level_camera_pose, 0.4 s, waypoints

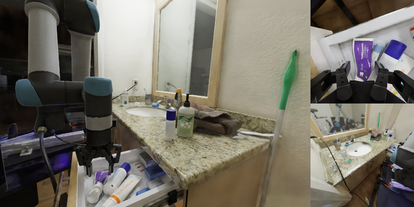R -171 290 385, -2 100 4, 98 1 20, 53. Camera 217, 1 15 99, 100 -4 0
R457573346498600504598501520053

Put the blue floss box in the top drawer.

R458561346498600504598501521053
